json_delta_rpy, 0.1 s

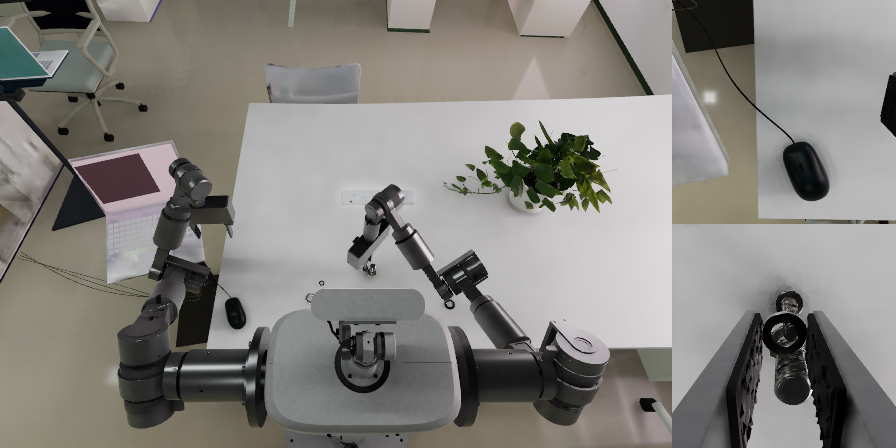R 441 -62 79, 1 0 -100, 77 -64 1, 18. L 474 429 209, 0 1 -100, 3 -100 -1, 94. Camera -126 45 1249, 52 0 -85, 0 -100 0

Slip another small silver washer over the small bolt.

{"right": {"position": {"x": 0.2, "y": -0.3, "z": 0.1}, "rotation": {"roll": 0.4, "pitch": 0.2, "yaw": 0.3}, "grip": 0.00}}
